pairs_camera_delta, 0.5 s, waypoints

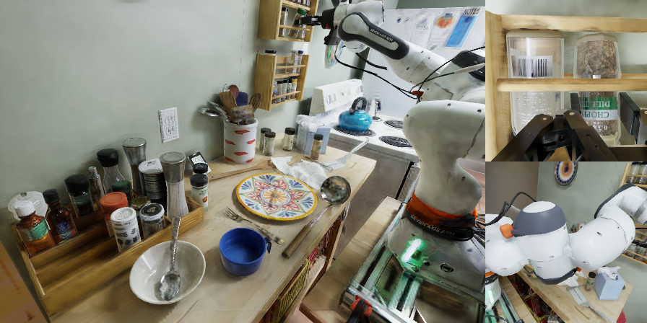R 259 -637 1072, -79 -22 57, -61 35 -71, 40. Camera 460, 5 -89 -45

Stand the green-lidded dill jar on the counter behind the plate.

position x=+8 y=-3 z=-8 rotation rx=+8.1 ry=-5.2 rz=+8.7 grip=-40
